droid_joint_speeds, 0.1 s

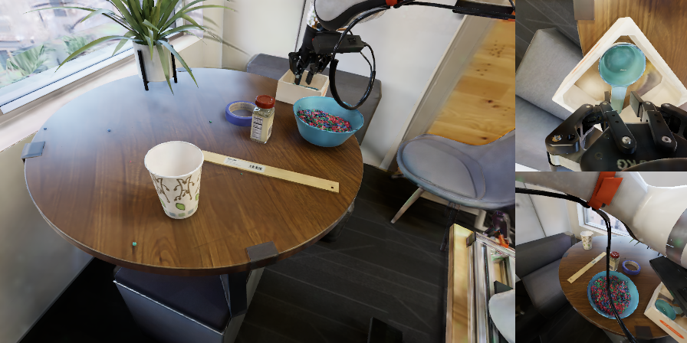R joints -15 31 -7 -83 0 125 15, 699 -282 51, 15 -12 -98, 61 80 -1, 36. Camera 422 506 390, 33 -67 -66, -85 -52 10

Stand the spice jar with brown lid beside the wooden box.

[0.01, -0.07, -0.01, 0.08, -0.01, -0.15, 0.00, 0.59]
